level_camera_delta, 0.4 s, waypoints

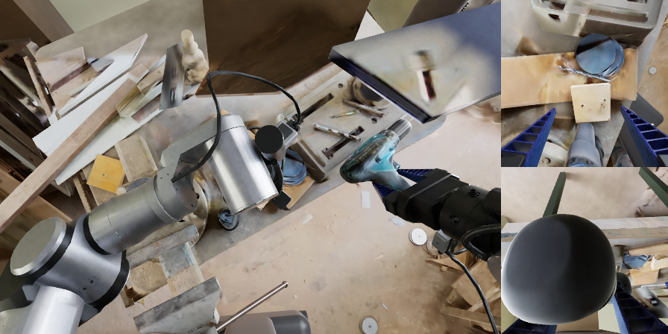R 278 615 151, -25 84 47, -88 0 -47, 57. L 19 660 165, 18 96 20, 74 0 -67, 97. Camera 729, 0 96 28, 100 0 0

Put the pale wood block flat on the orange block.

R500500500500500500459 L505522499496495504499
